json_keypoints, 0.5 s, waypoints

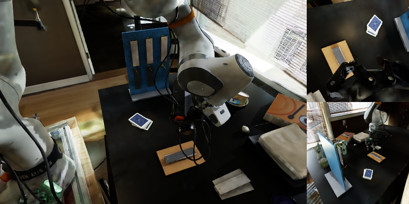R 468 -55 124, -18 42 -89, 57 78 26, 62. Camera 160 -400 626, 37 66 -65, 86 -51 -2
{"arm": {"points": [489.4, -105.7, 230.1, 444.8, -86.7, 113.0, 490.8, -22.9, 134.2]}}

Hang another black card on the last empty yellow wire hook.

{"arm": {"points": [419.6, -120.0, 174.5, 409.4, -158.1, 54.0, 427.5, -78.5, 55.0]}}
